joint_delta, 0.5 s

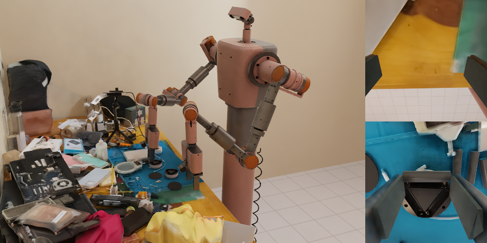R joints 149 -108 -122 -47 17 102 40, 498 -13 57, 7 1 -100, -5 -100 -1, 42. L joints -114 -84 104 -110 -14 133 -18, 442 414 125, -3 1 -100, -4 -100 -1, 78. Camera 947 1674 881, -32 -88 -34, -94 34 0

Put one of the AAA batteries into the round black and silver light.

R487504482491515500534495 L498502498501498500503500
